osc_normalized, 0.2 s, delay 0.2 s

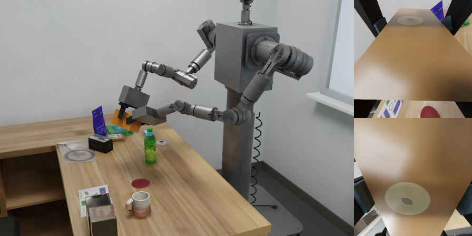R 574 -120 279, 43 23 -87, -77 -41 -49, 82. L 553 -78 273, 61 -66 -44, -78 -41 -47, 58. Base. Camera 887 1582 908, -30 -89 -34, -95 32 0

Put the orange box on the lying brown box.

[-0.064, -0.067, 0.145, -0.006, 0.005, 0.002, -1.00, 0.000, 0.000, 0.000, 0.000, 0.000, 0.000, -0.26, 0.000, 0.000, 0.000]
